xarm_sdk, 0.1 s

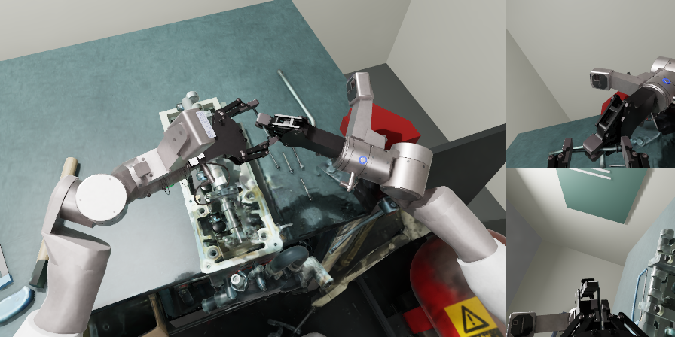R 476 -91 226, 56 80 23, 34 3 -94, 4. L 466 -85 231, 22 -97 -10, -90 -17 -40, 60. Camera 124 53 689, 50 -18 -85, -35 -94 0
right.set_servo_cartesian([475.9, -90.8, 226.1, -76.4, -14.6, -38.5])
right.set_gripper_position(47)
left.set_servo_cartesian([466.4, -85.0, 231.4, -103.4, -65.7, -154.8])
left.set_gripper_position(722)

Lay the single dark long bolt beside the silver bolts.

right.set_servo_cartesian([476.1, -90.7, 225.9, -76.6, -14.8, -38.6])
right.set_gripper_position(0)
left.set_servo_cartesian([466.4, -85.0, 231.4, -103.6, -65.8, -154.6])
left.set_gripper_position(613)
